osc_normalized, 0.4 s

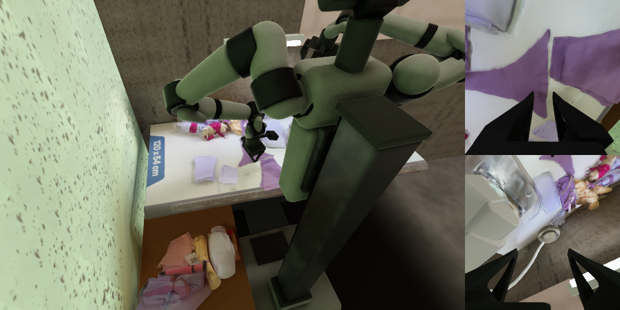R 355 -169 352, 28 3 -96, 63 75 21, 89. L 251 86 24, 2 -10 -99, -99 -16 0, 33. Camera -414 352 741, 69 -18 -70, -25 -97 0

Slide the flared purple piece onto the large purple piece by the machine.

[0.000, 0.000, 0.000, 0.000, 0.000, 0.000, -0.97, -0.002, -0.001, -0.027, 0.002, 0.002, -0.010, 1.00]
